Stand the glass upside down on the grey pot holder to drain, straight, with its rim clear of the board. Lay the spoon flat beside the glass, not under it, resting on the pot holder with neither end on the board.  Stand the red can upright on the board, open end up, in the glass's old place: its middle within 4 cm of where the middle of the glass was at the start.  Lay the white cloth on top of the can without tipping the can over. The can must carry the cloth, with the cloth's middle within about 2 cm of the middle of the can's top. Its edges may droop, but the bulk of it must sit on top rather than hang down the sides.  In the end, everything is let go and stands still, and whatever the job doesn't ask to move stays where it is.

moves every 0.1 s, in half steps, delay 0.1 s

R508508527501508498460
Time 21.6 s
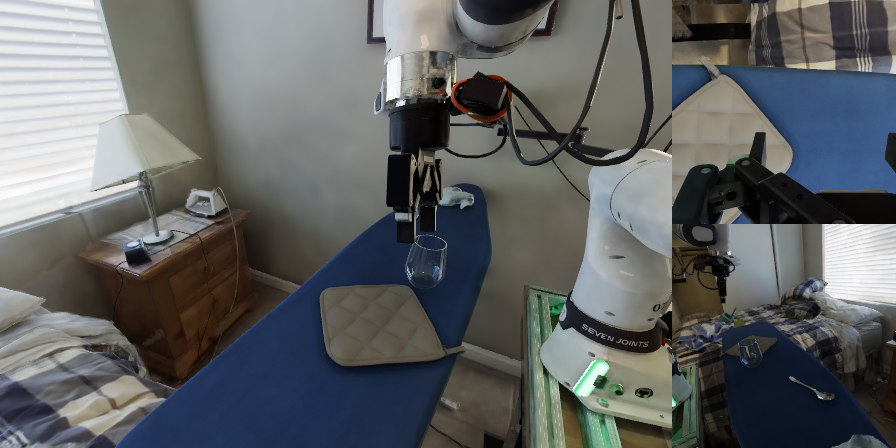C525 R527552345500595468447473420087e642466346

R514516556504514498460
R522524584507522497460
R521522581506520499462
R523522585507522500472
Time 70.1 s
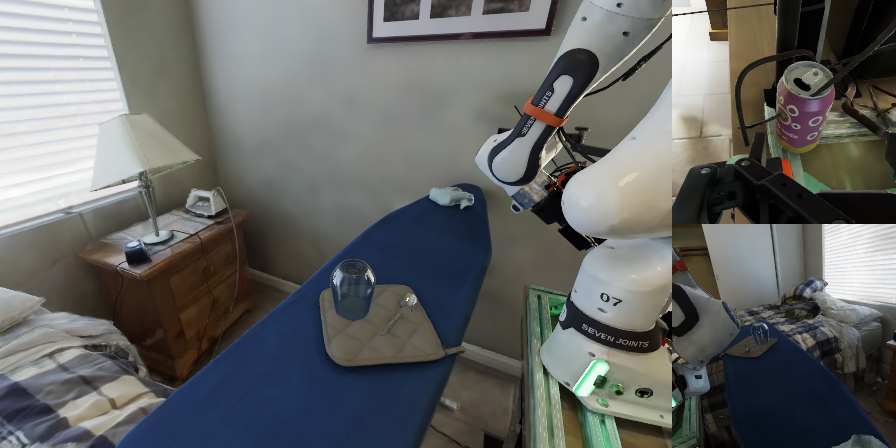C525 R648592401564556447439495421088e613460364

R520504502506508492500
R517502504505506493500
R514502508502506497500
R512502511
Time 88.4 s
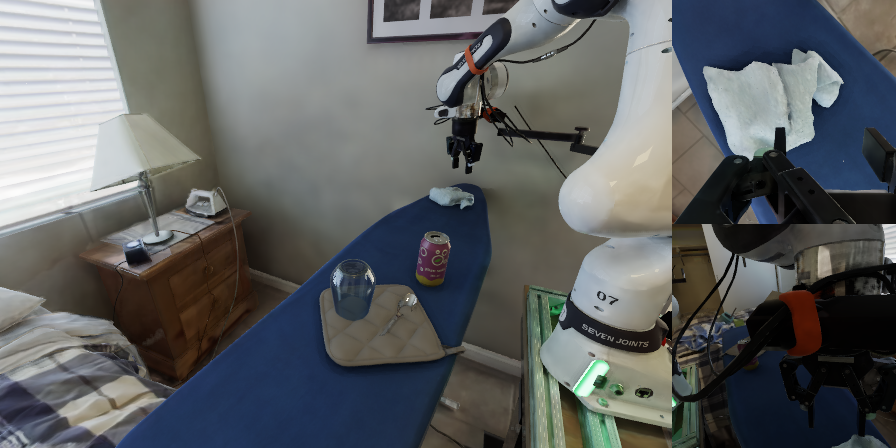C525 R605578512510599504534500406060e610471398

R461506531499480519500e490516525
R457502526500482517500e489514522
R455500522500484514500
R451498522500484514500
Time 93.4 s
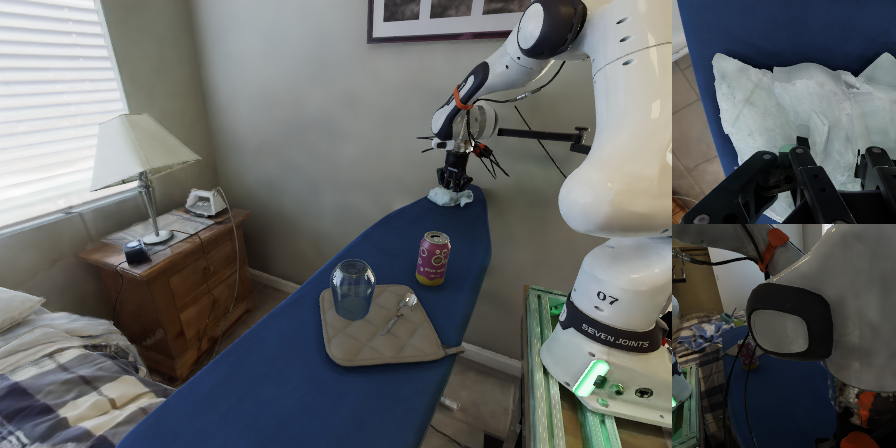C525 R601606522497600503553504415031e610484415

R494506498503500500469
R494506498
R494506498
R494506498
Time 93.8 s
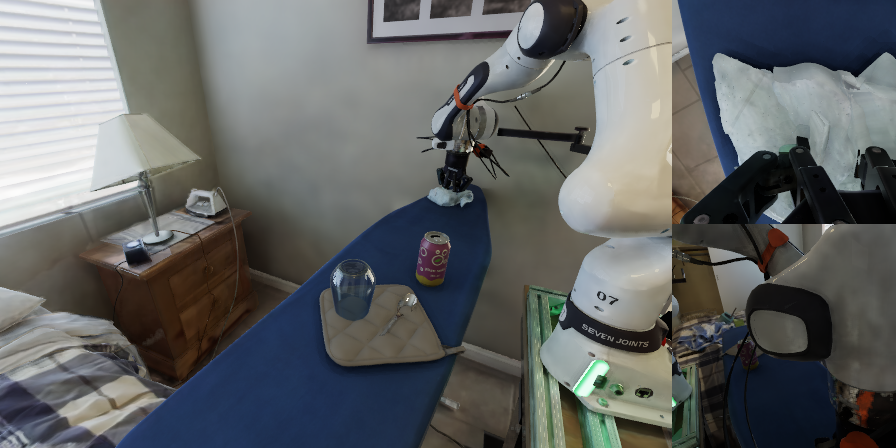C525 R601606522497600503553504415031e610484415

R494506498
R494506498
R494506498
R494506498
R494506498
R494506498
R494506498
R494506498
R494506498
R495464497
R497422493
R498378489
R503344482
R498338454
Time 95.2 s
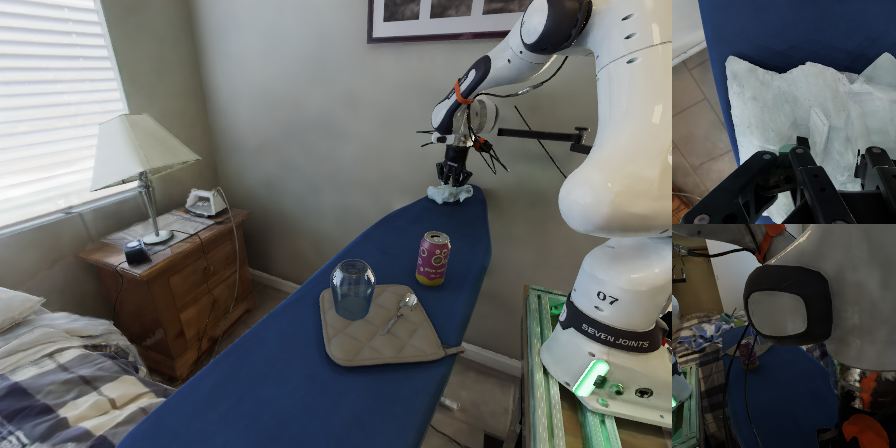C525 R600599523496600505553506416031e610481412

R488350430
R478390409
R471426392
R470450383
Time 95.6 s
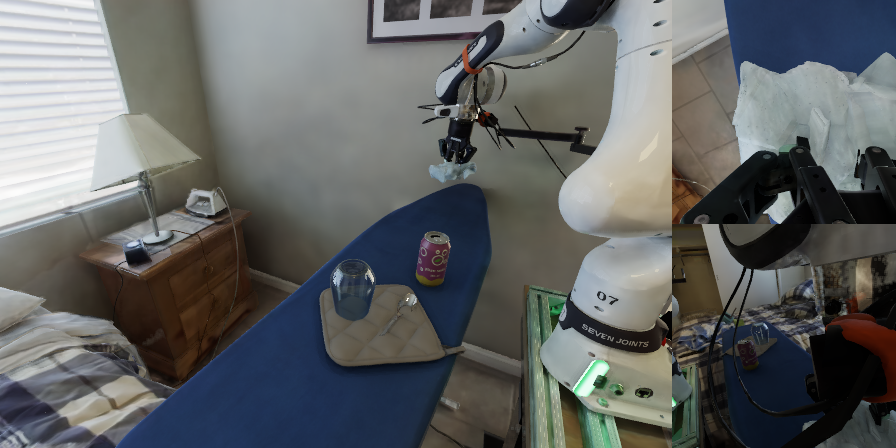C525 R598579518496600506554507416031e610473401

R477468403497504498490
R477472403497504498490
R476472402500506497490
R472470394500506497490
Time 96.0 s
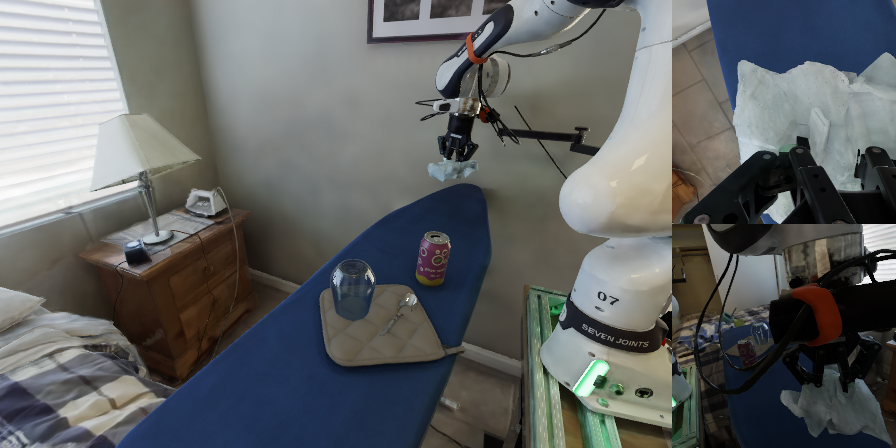C525 R593575506496600504555506417031e610467391

R476472409501506498490
R474472408501506498490
R474472408501506498490
R470474400503506500490
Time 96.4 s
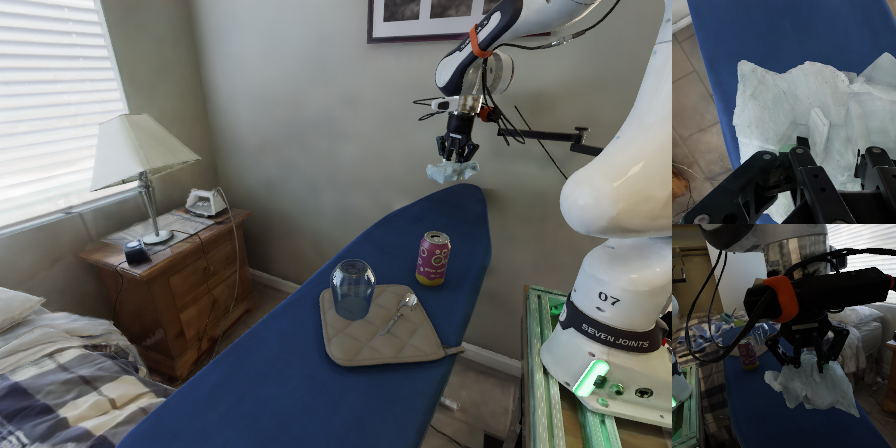C525 R589573494496600503555504417031e610464381

R474476416503506500490
R473476413503506500490
R470474410503506500490
R467474404504508501490
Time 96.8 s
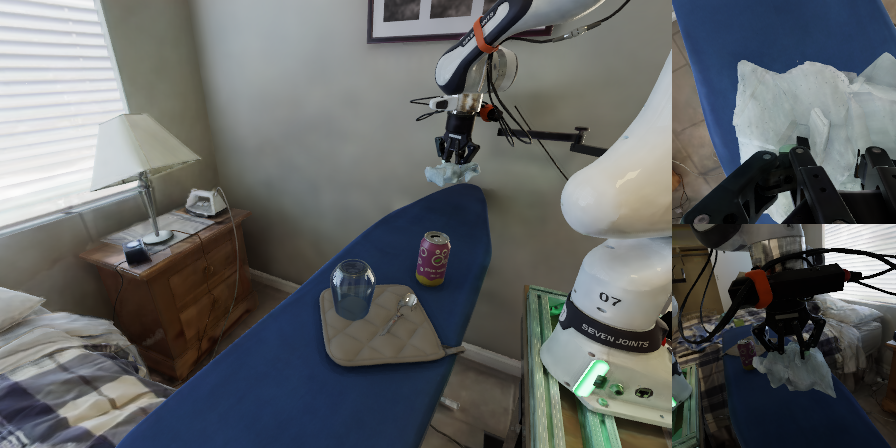C525 R585571482497600503556504417031e610461371

R473476417503508502490
R471476413503508502490
R471476409503506502490
R467478401502506501490
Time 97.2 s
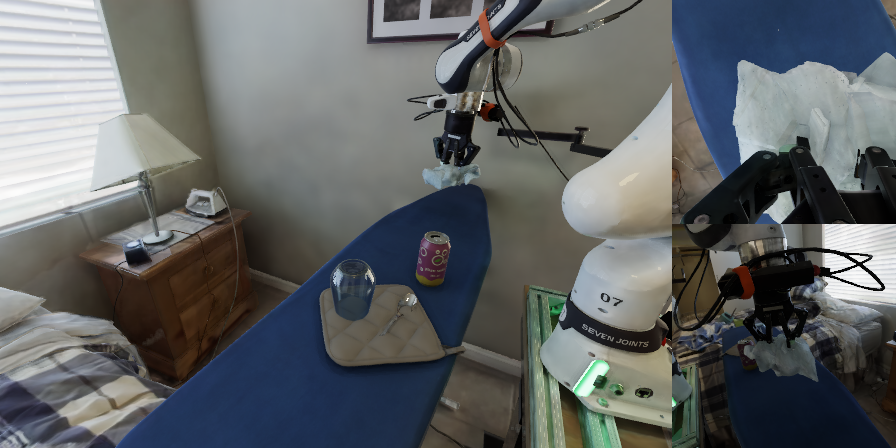C525 R580569471497600503555504417031e610460360

R474478416502506501490
R472478412502506501490
R472478407500506500490
R468480399500508500490e536514408
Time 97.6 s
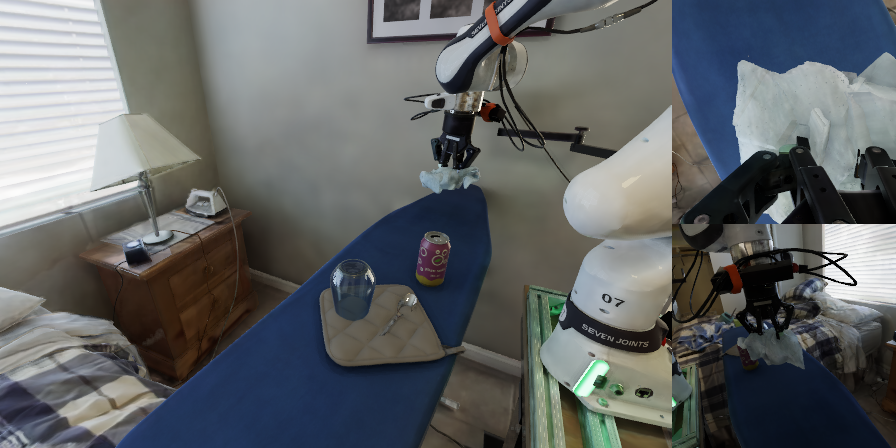C525 R575568461497600504556505417031e611460350

R473480413500508500490e534514421
R473480410499506502490
R475480407499506502490
R473480400499506502490
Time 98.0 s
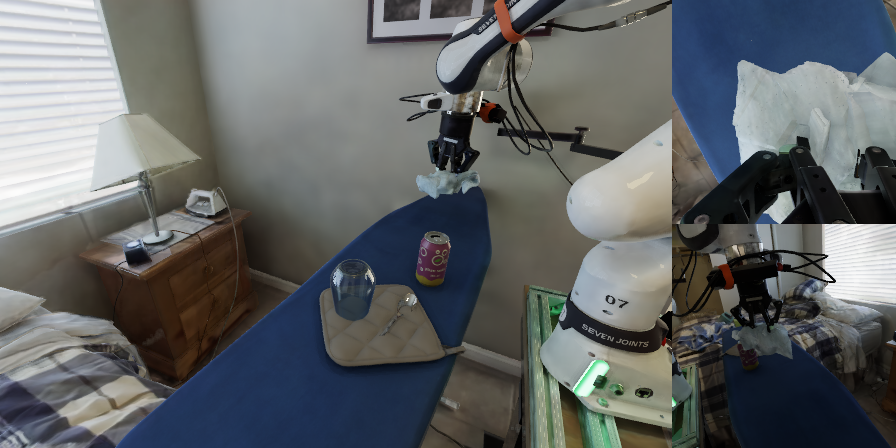C525 R570567449498600504555505417031e614462340

R477482415499506502490
R474482411502506501490
R472482407500506503490
R468482399499506502490
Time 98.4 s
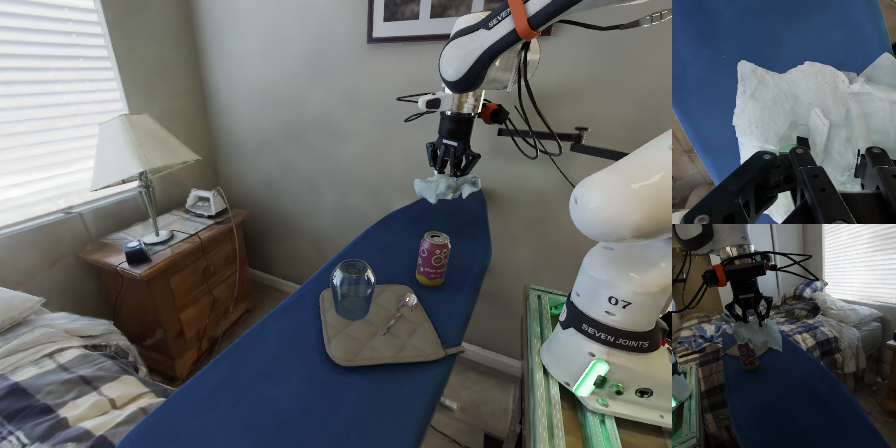C525 R566566438497600504555505417031e618465331

R475484414499506502490
R473486413500506500490
R473490410500506500490
R471492406499506502490
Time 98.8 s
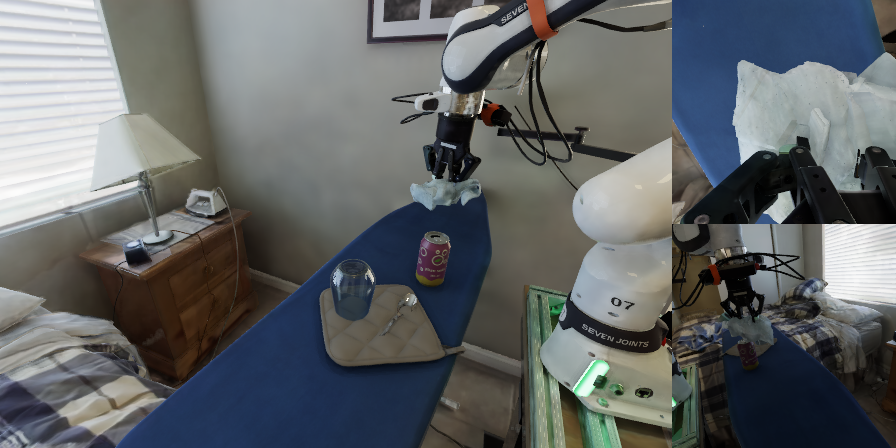C525 R561565427497600504555505417031e622468323

R475492417499506502490e552536454
R480496427500506503490
R485500438500506503490
R486504446499506502490
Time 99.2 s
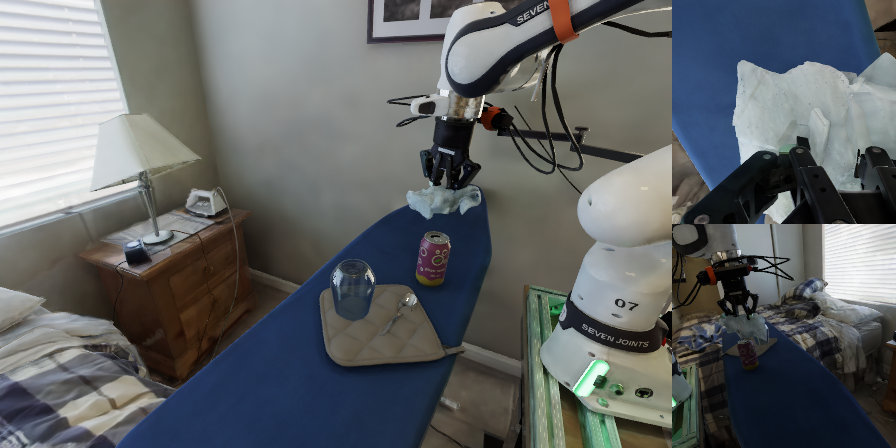C525 R557566416497600505555505417031e627472318

R489504453499506502490
R489502460497506500490
R490500466499506502490
R489498468
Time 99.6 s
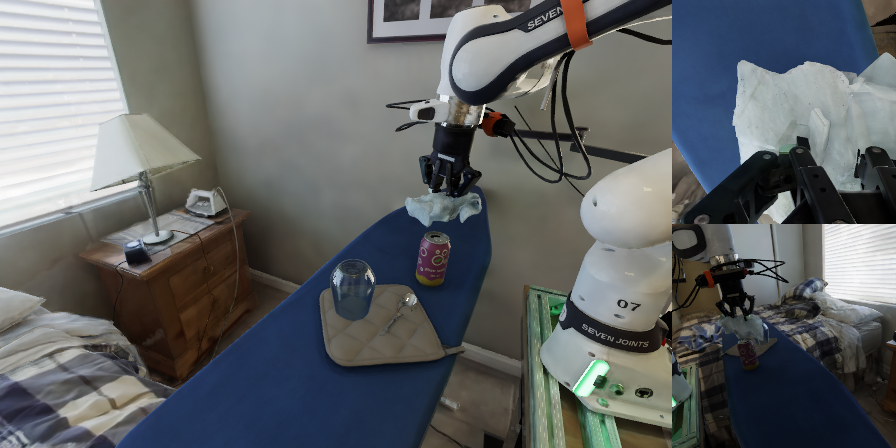C525 R556567411497600505555506417031e630474315

R490498469
R490498469
R491498471
R492496477
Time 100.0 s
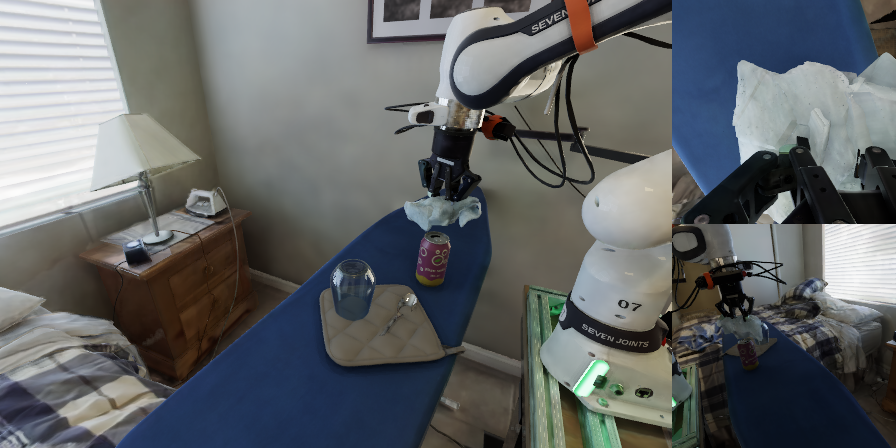C525 R555568408497600505555506417031e631475314

R494494481
R495492487
R495492487
R495492487
R495492487
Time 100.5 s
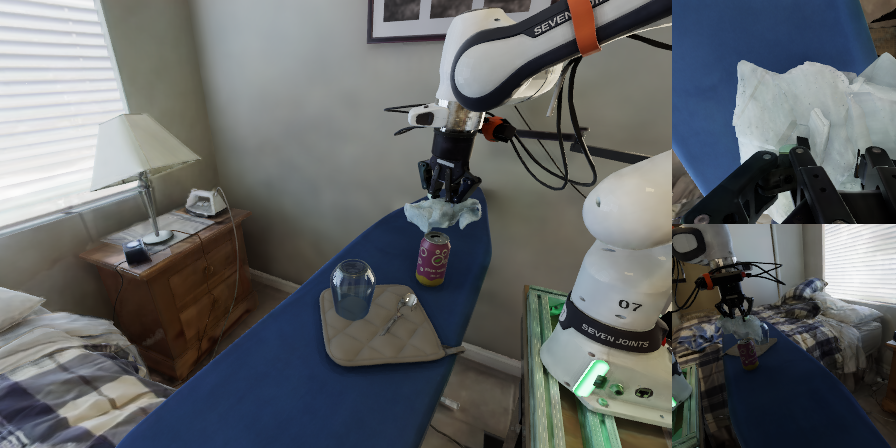C525 R554569407497600505555506416031e631475314

R496492488
R500494490
R502496494
hold
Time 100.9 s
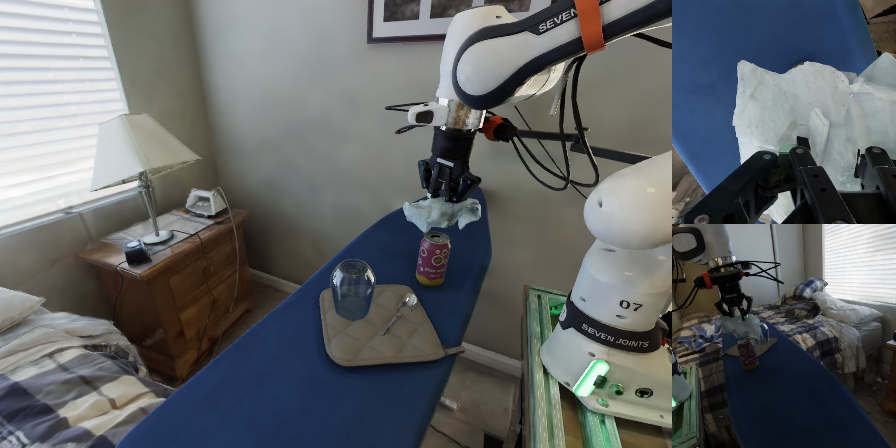C525 R554568406497600505553506415031e633476313

hold
hold
hold
hold
hold
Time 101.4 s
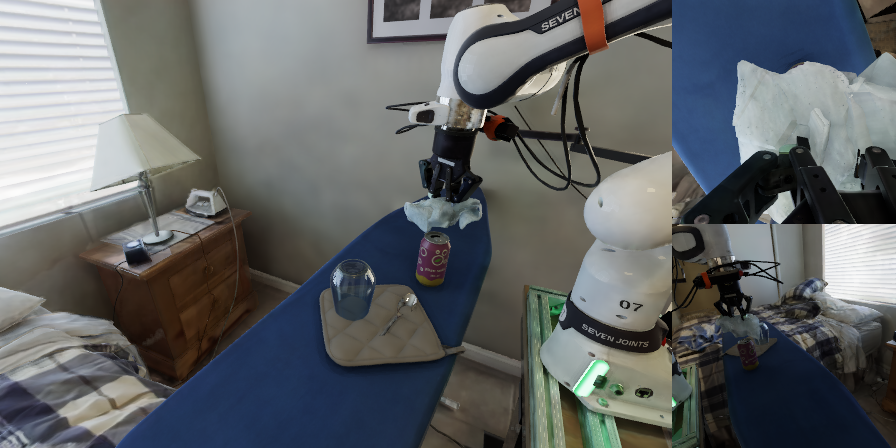C525 R554568406497600505553506415031e633476313

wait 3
R494524501
R493546500
R492556501
R489560505
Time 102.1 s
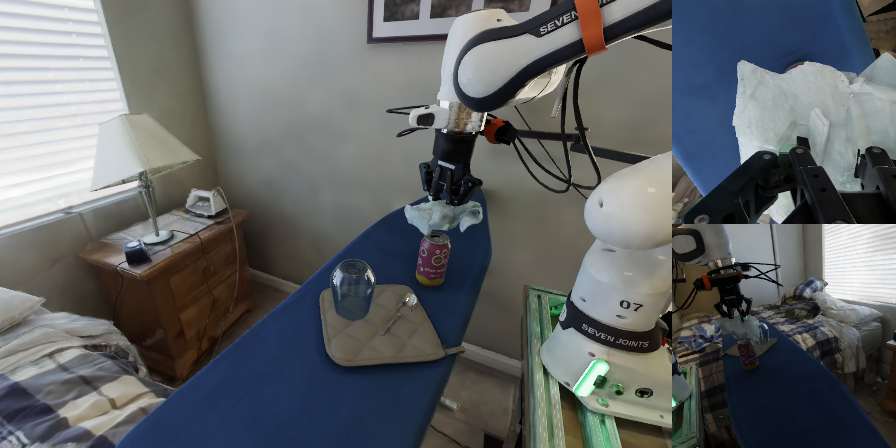C525 R554570405497600504552505415031e633476314

R488552506
R488546506
R490532508
R490520508
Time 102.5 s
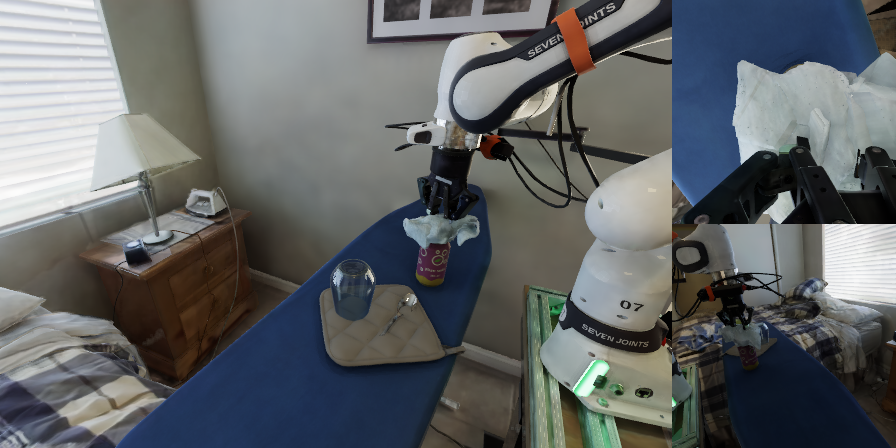C525 R554577405497600503553504415031e631473317

R490510508504498501525
R490504508504498501525
R490502508504498501525
R490502508504498501518
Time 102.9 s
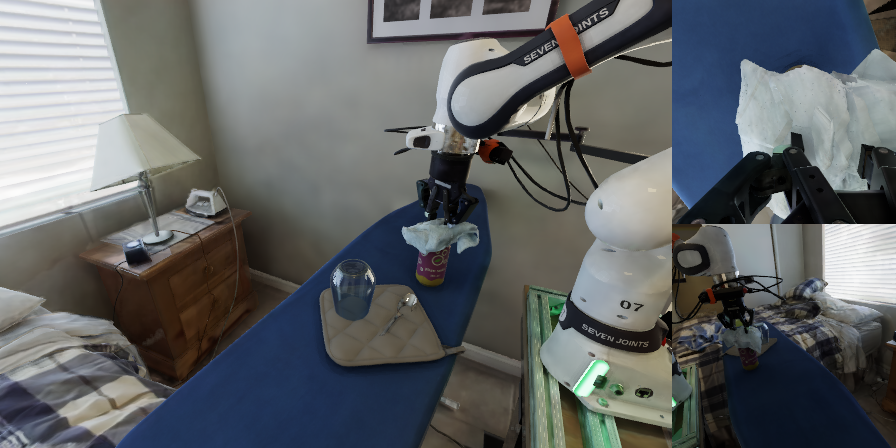C525 R554579405497600503553504415043e630472318

R492502504503500500508
R495502504
R498502503
hold
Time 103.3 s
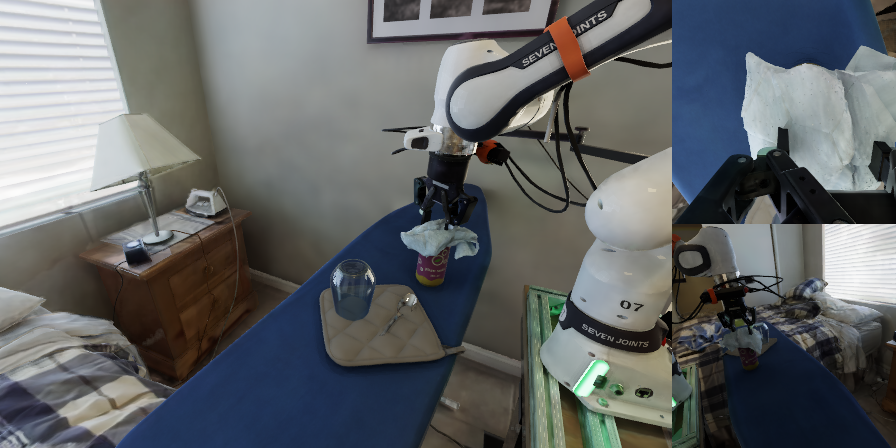C525 R553579406497600504554505416057e629472318

hold
hold
R502498504
R500498503
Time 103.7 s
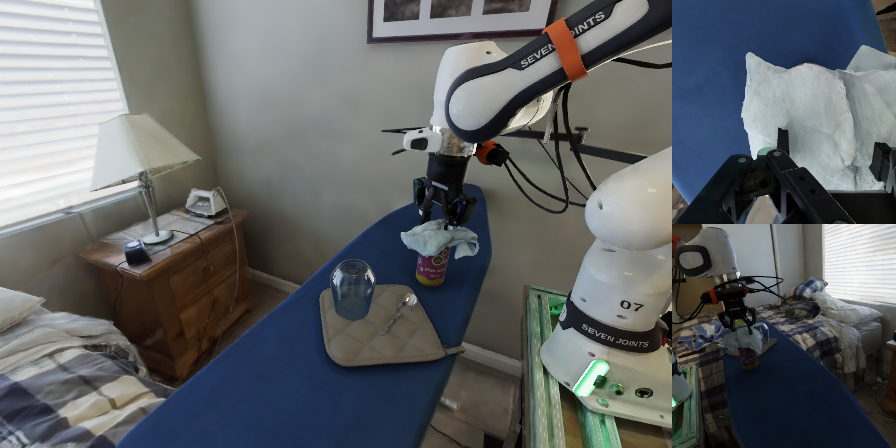C525 R553580406497600504553505415057e629472319

R502466501
R501434498
R505400493
R510376492
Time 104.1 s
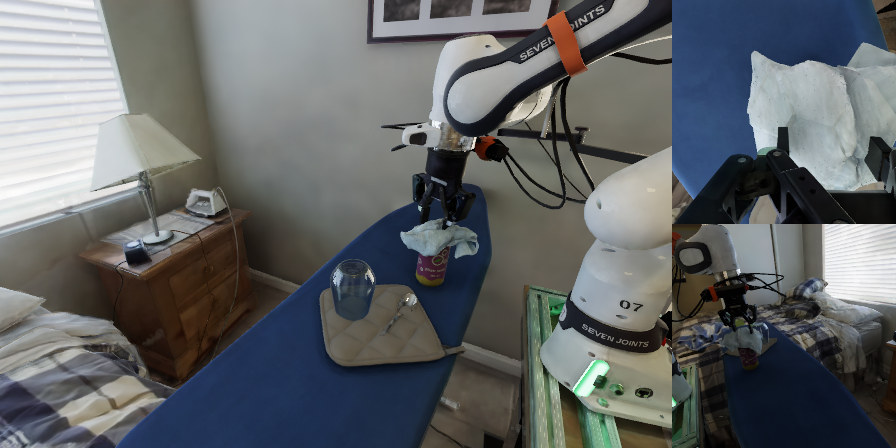C525 R552576406497600504553505415057e629472318

R517360493
R525354493
R525394496
R526436498
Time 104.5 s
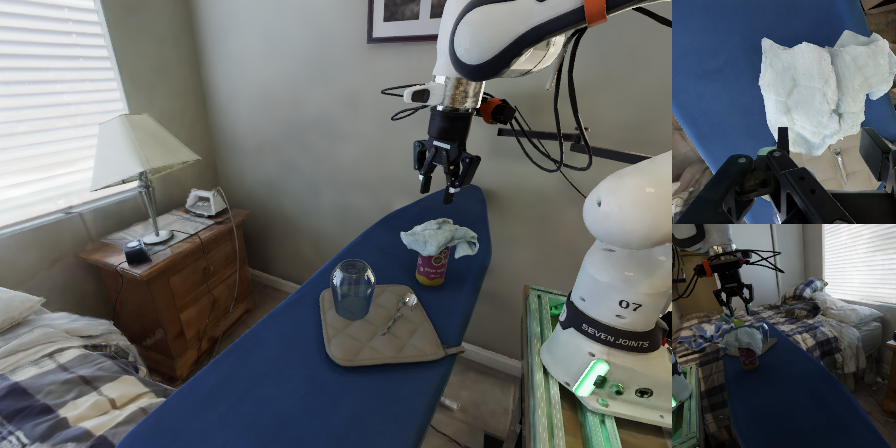C525 R550557405495600504553506415057e632476313

R526474498
R527494500500500493500
R526498501
R519496501
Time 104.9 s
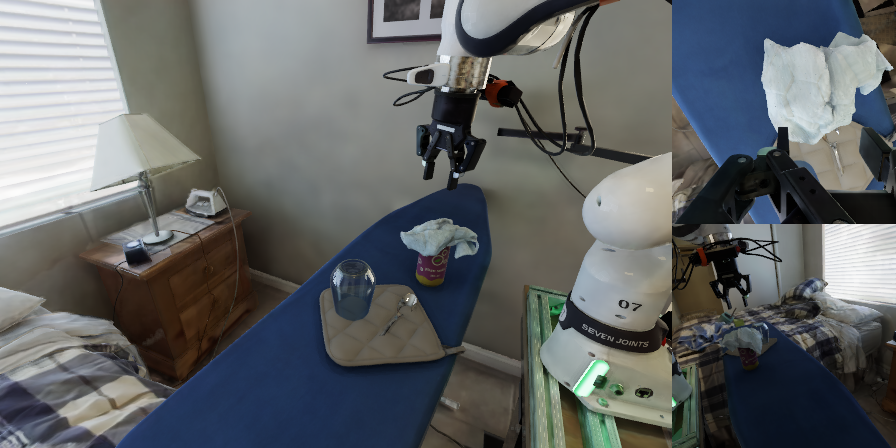C525 R551552405496600504553506415057e633478311

R513496499
R507496497
R501496496
R498498496
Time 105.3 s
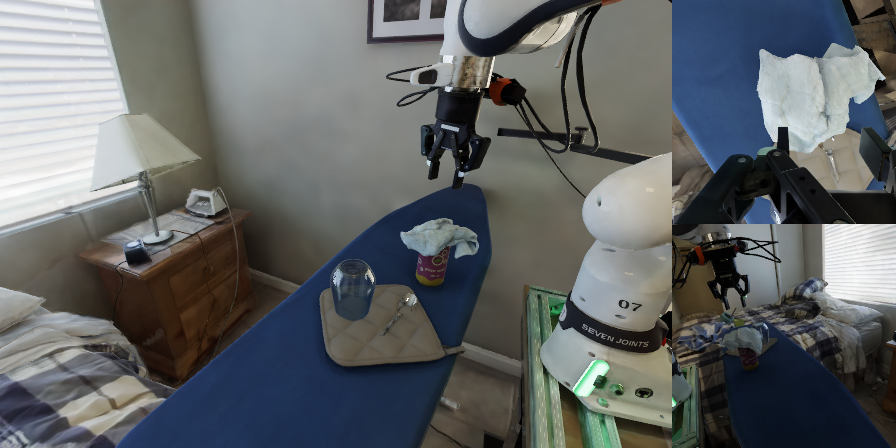C525 R554552405498600504552505415057e634478311

R497500498
R497502498
R497502498
R497502498
hold
